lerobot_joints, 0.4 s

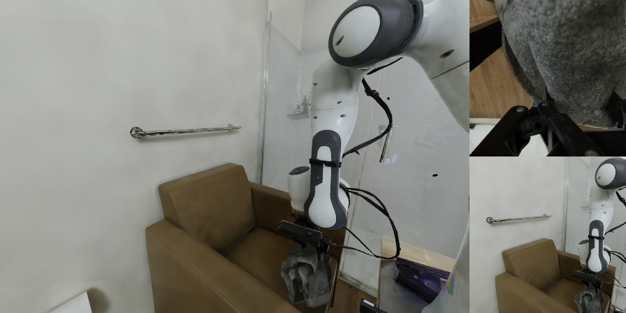R joints 5 31 -21 -153 -16 175 96, 323 -150 -88, -17 -20 -97, 98 -7 -16, 52. Camera 195 455 399, 64 -74 -21, -75 -66 2
{"j1.pos": 4.7, "j2.pos": 31.4, "j3.pos": -20.5, "j4.pos": -152.5, "j5.pos": -15.8, "j6.pos": 174.6, "j7.pos": 96.0, "grip.pos": 59}

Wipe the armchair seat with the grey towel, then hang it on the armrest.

{"j1.pos": -9.2, "j2.pos": 37.4, "j3.pos": -12.6, "j4.pos": -129.4, "j5.pos": -12.7, "j6.pos": 164.8, "j7.pos": 86.2, "grip.pos": 17}
